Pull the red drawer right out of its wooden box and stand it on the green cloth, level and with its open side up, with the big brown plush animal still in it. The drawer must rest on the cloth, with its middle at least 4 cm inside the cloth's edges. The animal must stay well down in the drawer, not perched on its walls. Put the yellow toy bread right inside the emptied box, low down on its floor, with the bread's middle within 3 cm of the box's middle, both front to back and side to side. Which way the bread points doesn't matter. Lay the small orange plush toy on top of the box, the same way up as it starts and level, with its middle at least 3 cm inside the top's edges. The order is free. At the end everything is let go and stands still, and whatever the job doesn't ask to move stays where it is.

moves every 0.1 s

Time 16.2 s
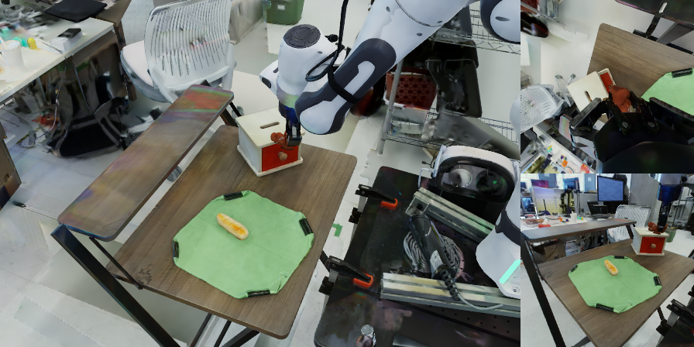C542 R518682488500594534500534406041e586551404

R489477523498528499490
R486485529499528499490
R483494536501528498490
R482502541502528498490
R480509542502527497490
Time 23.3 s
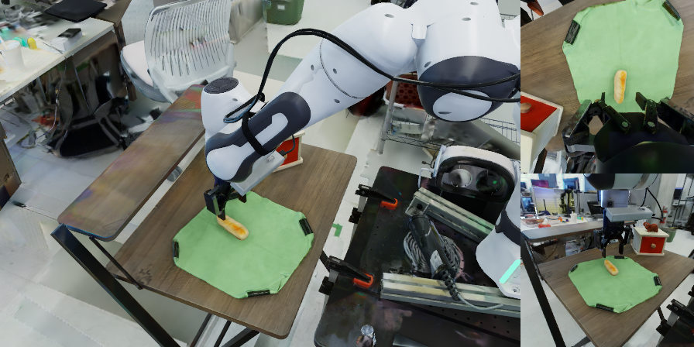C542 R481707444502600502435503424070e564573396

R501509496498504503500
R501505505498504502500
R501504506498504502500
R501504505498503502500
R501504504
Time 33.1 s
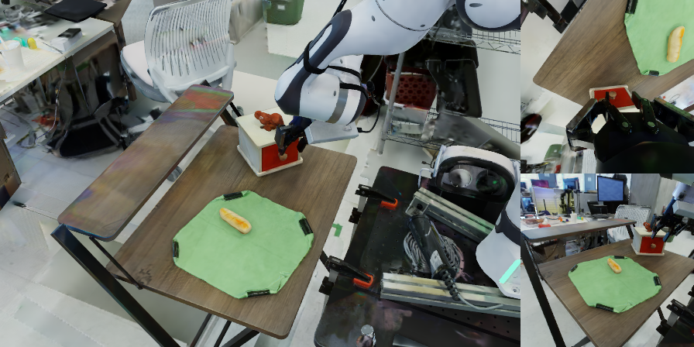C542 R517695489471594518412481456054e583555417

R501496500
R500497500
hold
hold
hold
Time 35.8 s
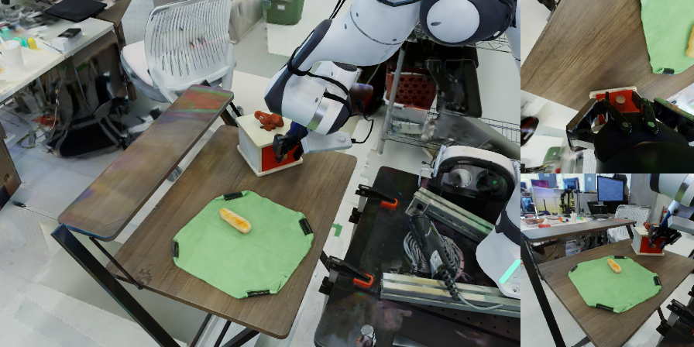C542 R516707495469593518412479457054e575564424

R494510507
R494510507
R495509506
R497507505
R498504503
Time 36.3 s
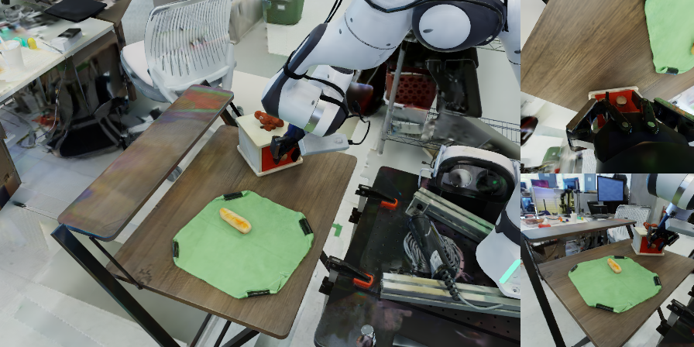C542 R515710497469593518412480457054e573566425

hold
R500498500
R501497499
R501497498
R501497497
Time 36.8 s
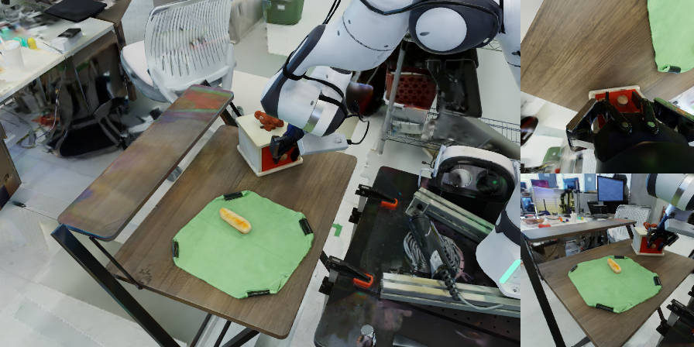C542 R514710498470594518412480457054e572567425

R501497497
R501498497
R501498497
R501498497
R502498497
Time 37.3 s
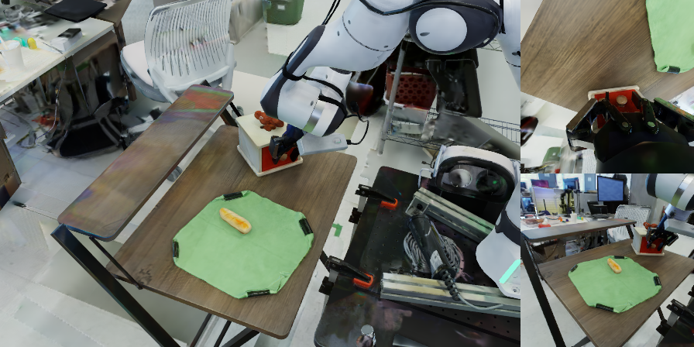C542 R514710498470594518412480457054e572567425

R502498498
R503498498499500500460
R503498498499501500460
R502498498499500500460
R501499499500500500460
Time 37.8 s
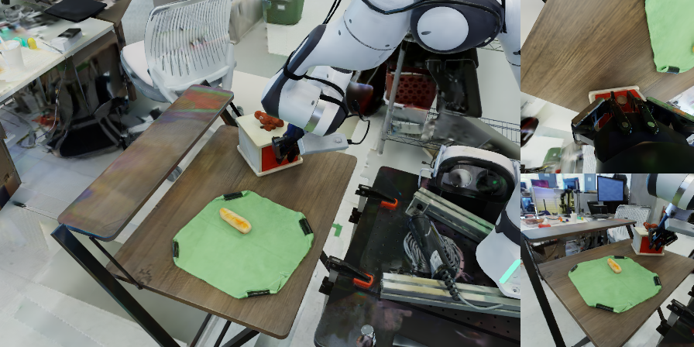C542 R514710497470594518412479457028e572567425

R500499499500500500468
R500500500500500500476
R500500500500500500477
R500500501500500500477
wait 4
R503500495
R505500490
R508500483
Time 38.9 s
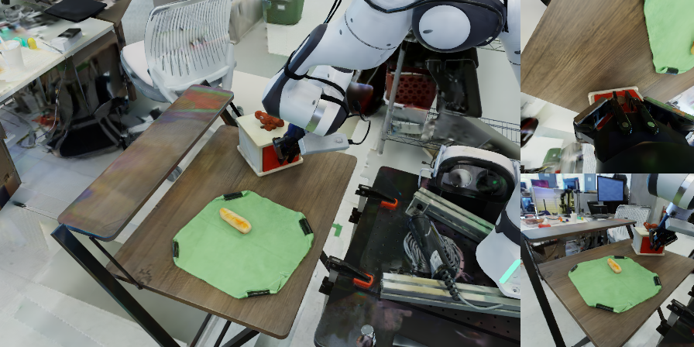C542 R515710496470594517412479457023e573566424

R510499479499500500490
R512499475
R512498474499500499490
R513497473
R513496473
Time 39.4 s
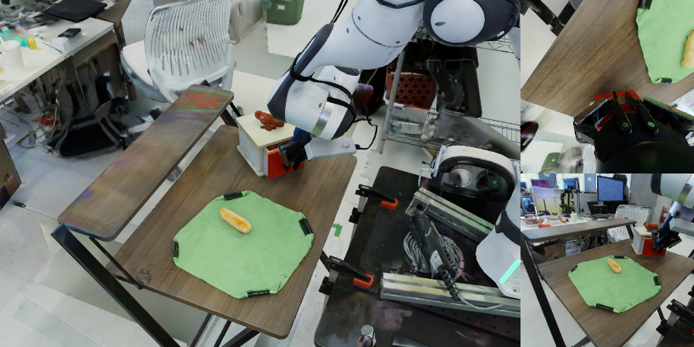C542 R519709488471595514412479458023e575563422

R513495472500501499490
R514494471
R515493470500500500490
R516491469
R516490468501500500490
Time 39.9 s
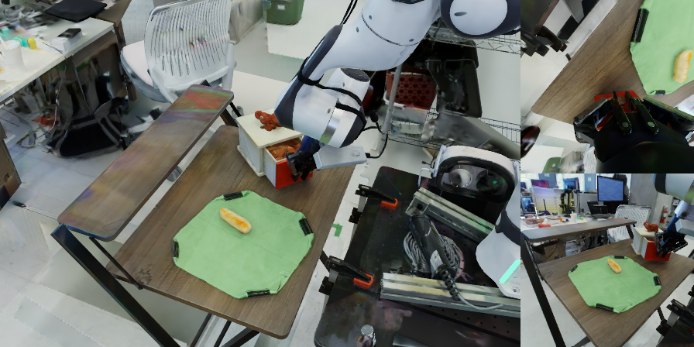C542 R524709478472595511411479459023e579559419

R516490468
R511490478
R510490480
R509490483
R509491484
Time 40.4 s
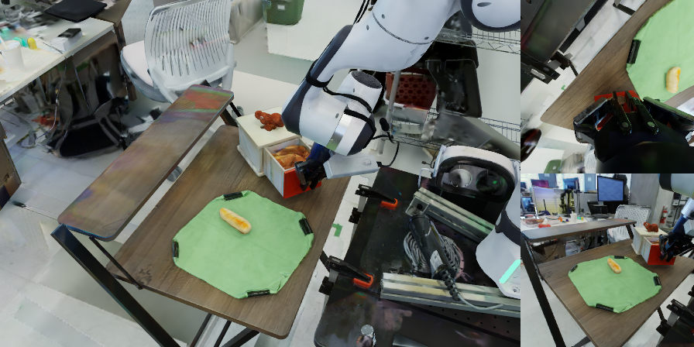C542 R528708469473596510411479459023e582555416

R506491489
R505492491
R504492493
R504492493
R504492493
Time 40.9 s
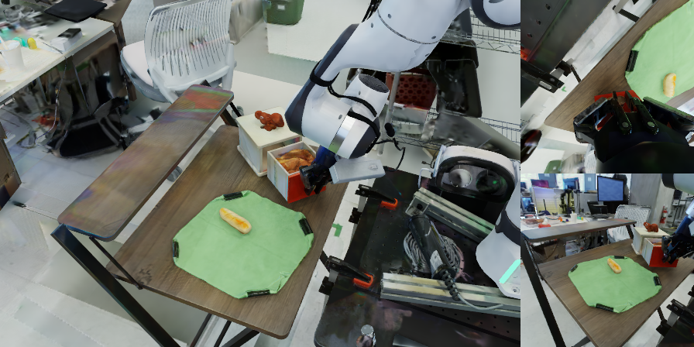C542 R531707464472596510411479459023e583554414

R503492494
R503492494
R503492494
R502493496
R501493499
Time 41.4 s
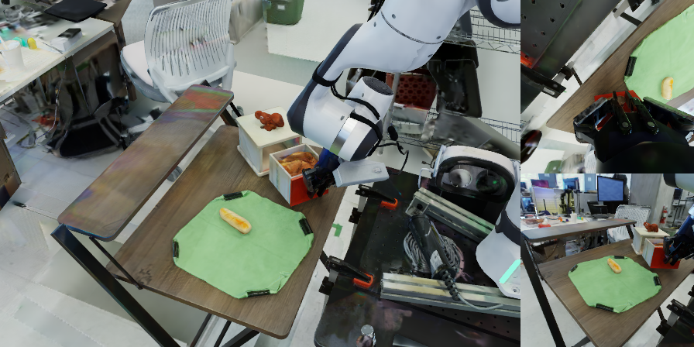C542 R532707461472595510411478459023e584553413

R500493501
R500494503
R500494503
R500494503
R498494502
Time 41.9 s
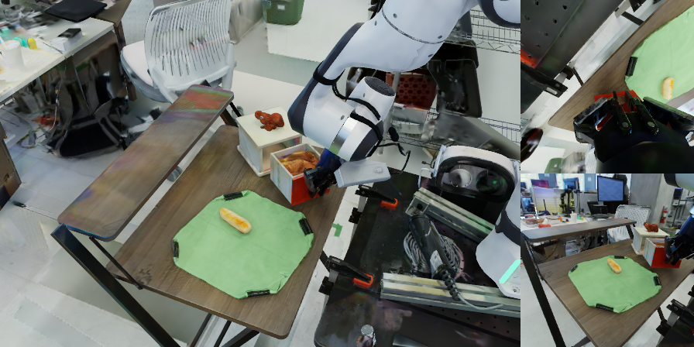C542 R533706461472595512411479459023e585553413

R497496501
R497498501
R498500501
R498501502
R498501502
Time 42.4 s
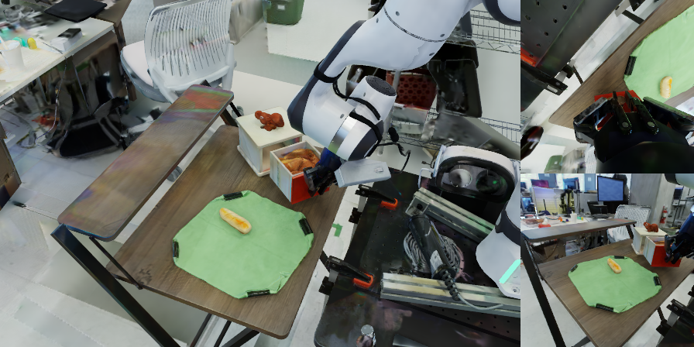C542 R532705461472595513412479458023e585552413

R498501502
R499502502
R500502501
R500502501
R500502501
R500502501
R500502501
R501490496
R501477491500499500490
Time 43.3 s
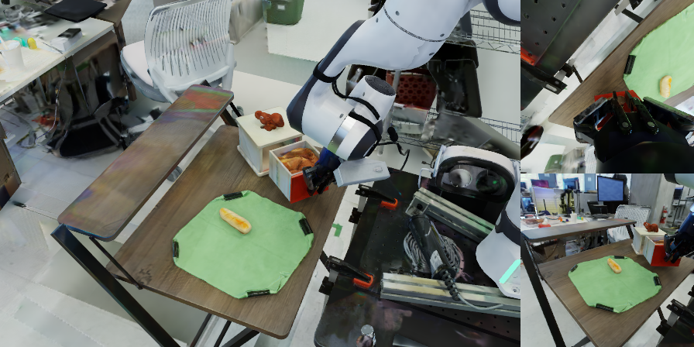C542 R532705461472595513412480458023e585552413

R499472476501495500490
R498470461501492501490
R501475462500493502490
R501481457500491502490
R501486454501490502490
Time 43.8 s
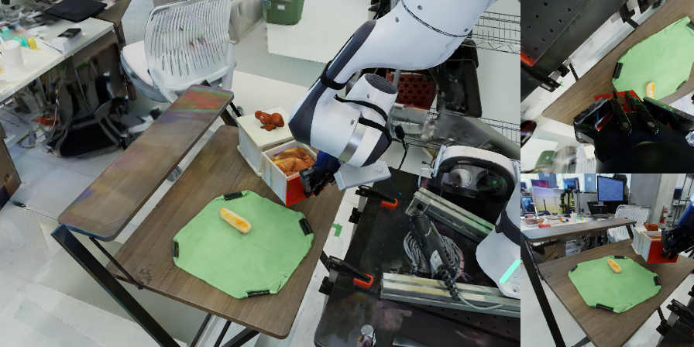C542 R528698451470595514415480450023e591548409

R501490454501490501490
R499492451501488501490
R496494451501487501490
R495494450501486501490
R493496451501486502490
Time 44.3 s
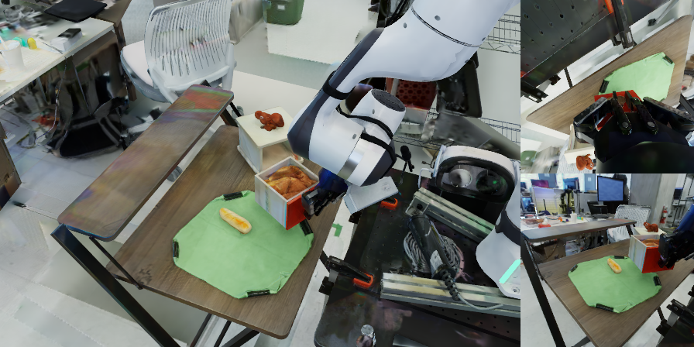C542 R527698433469594510423481439023e592547403

R491498453501486502490
R490500458500487502490
R489507459499487501490
R489513459498487501490
R491514471498491500490
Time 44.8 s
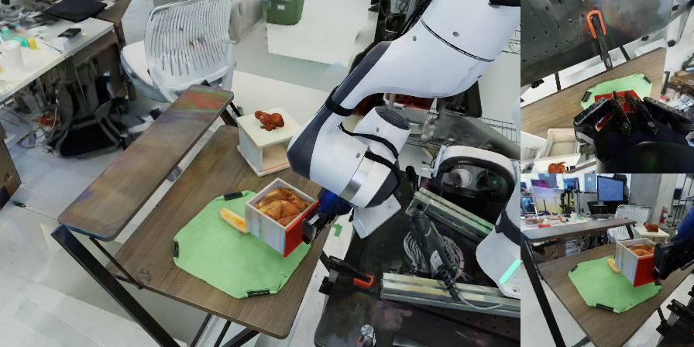C542 R524698417467594505433480428023e593547396

R492520477499493500490
R492524482499494500490
R493526486499496500490
R494526491499497500490
R494522495
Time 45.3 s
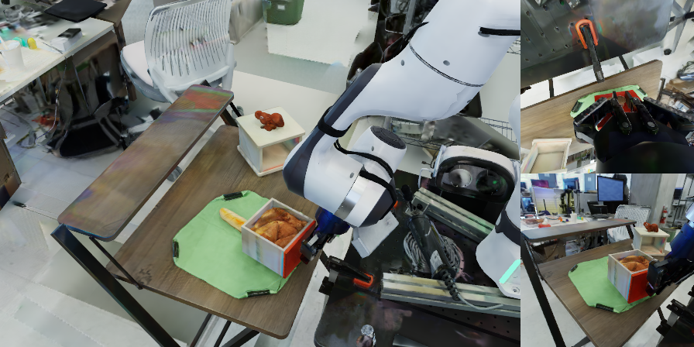C542 R523706409467595502438480424023e588552390

R494519498
R494514500
R495511501
R495508501
R496505501
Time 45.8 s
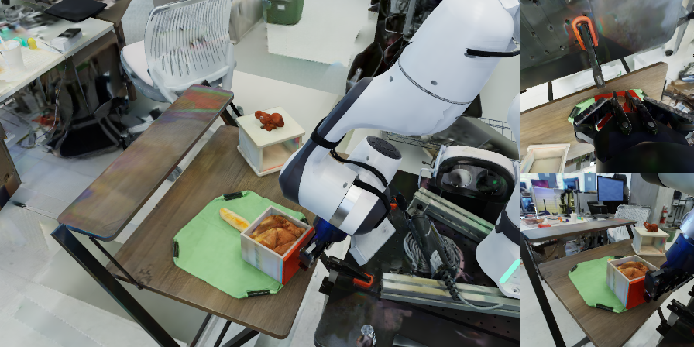C542 R523710409468595502438481424023e584555387

R496503500
R496502500
R497501500
R497501500
R498501500499499501540
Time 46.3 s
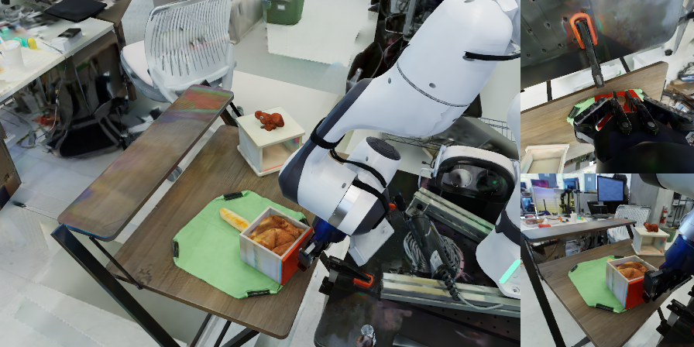C542 R522711409467594501439480424023e584555386

R499501500500499501540
R500501500500500500540
R501501499500500500535
R502502499500500499527
R502502499500500499518
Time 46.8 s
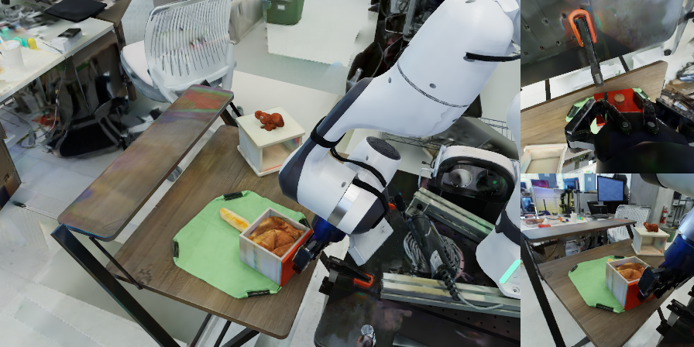C542 R522710409466594501439479423063e584555386

R502502500500500499509
R501502500
R501501499
hold
hold
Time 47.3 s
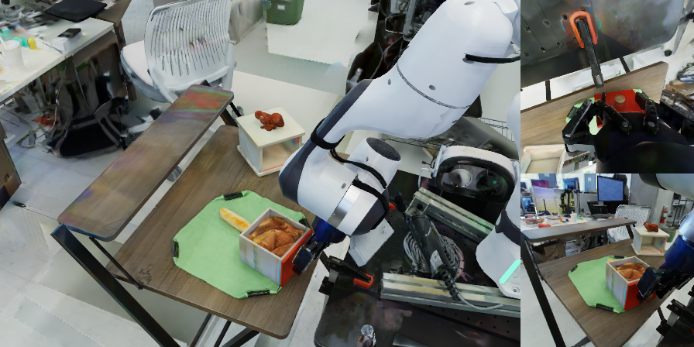C542 R522711408467594501440480423068e583556386

hold
hold
R500499502
R506486497500498500500
R513472491500495501500
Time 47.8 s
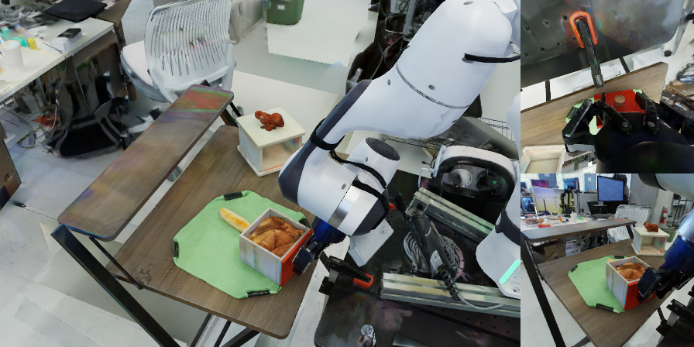C542 R522711408467594501440480423068e584555387

R513465491499493501500
R513459492498492501500
R511458495498492501500
R510459498498492501500
R508465502498494501500
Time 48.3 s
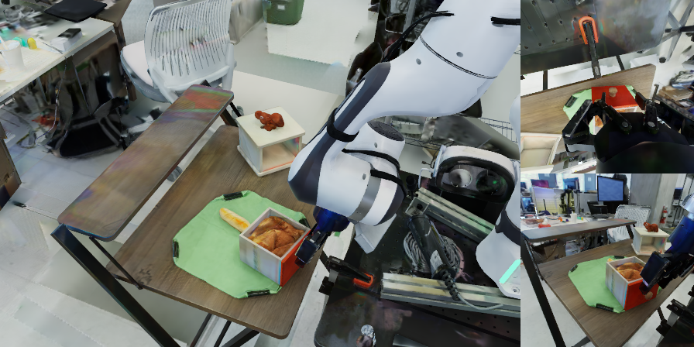C542 R522702407468595499447481417068e591549392

R506471504498496500500
R505476506498497499500
R505479507499497499500
R505481507498497498500
R506482506498497498500
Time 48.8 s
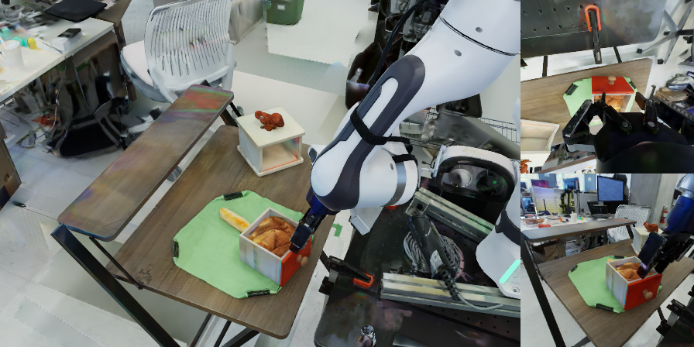C542 R519694410468595498451481415068e598545397

R501484511498499497500
R498487515497501495500
R494489517497502494500
R492491518497503493500
R486494521498505492500
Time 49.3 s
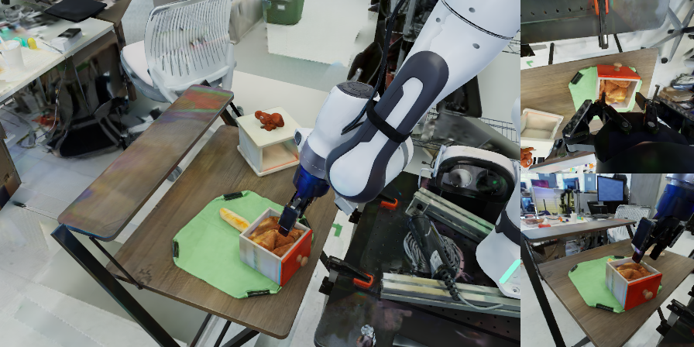C542 R513689419472596499450485415068e601543401

R479496524499507491500
R474499527500508490500
R470505531502509489500
R468511533503509489500
R468515532504509489500
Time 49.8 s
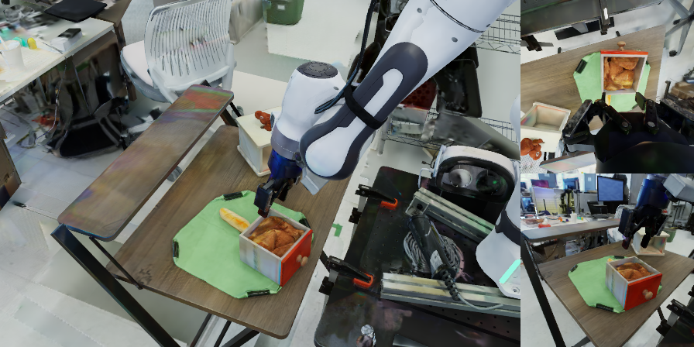C542 R504687429479598502441489420068e596545402

R471523530504508490500
R475527527504507491500
R479528523503506492500
R486522516502505493500
R490521511500503494500
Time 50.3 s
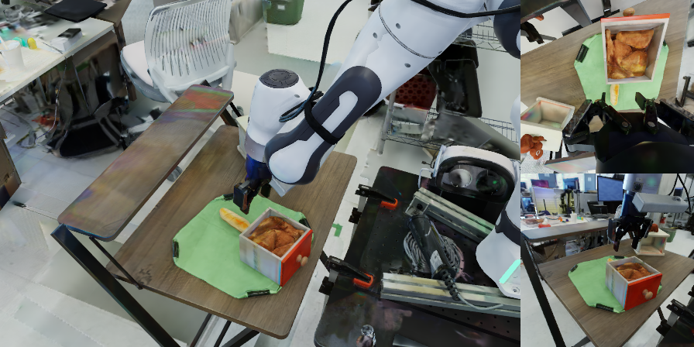C542 R494694439487599509434498425068e582554397

R493519506499503496500
R496517503498502497500
R497516501498502497500
R497514499497502498500
R497511498497502498500
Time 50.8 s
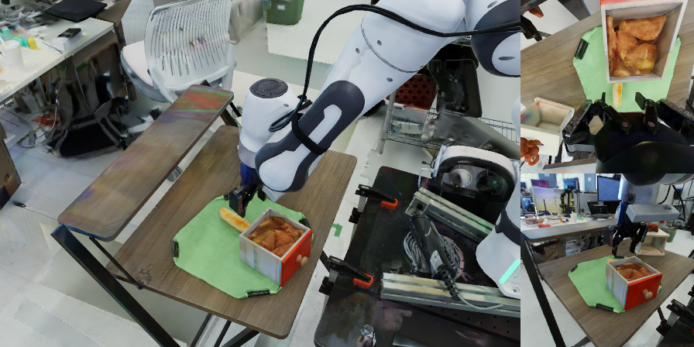C542 R492700442490599511433501426068e577559397

R498510497497501498500
R499510497497501499500
R499511497497501499500
R500509497497501499500
R500506498
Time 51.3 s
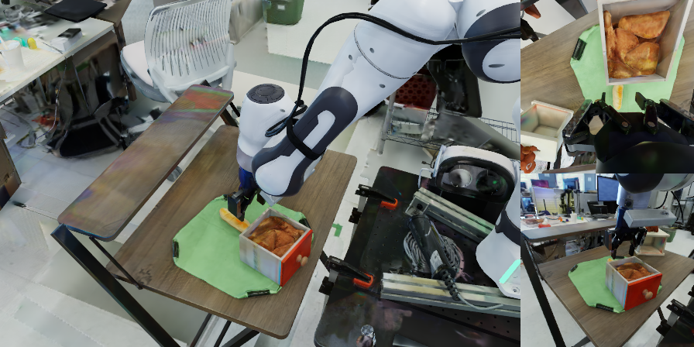C542 R492703442491599510432501427068e575561397

R499504498
R499502497
R499501497
R500501497
R501501498
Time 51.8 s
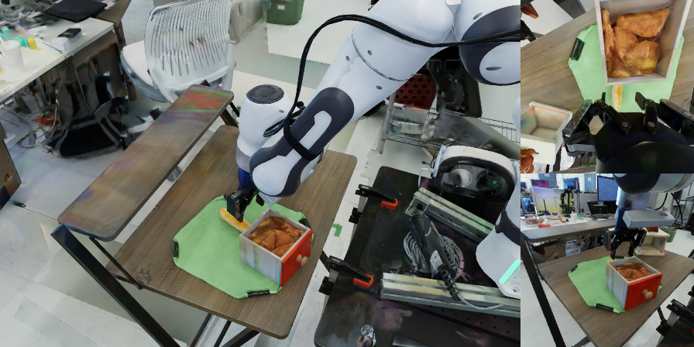C542 R492703441490599509432500427068e574562397

R502501498
hold
hold
hold
hold
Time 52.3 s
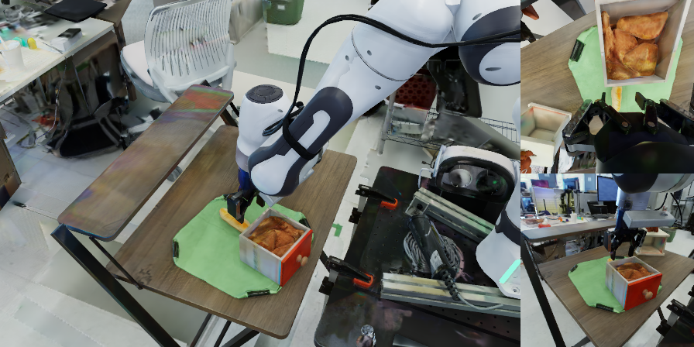C542 R492704441491599508432500426068e574562397

hold
R499509502
R498519502
R497528503
R495534504
R493533505
R492531506
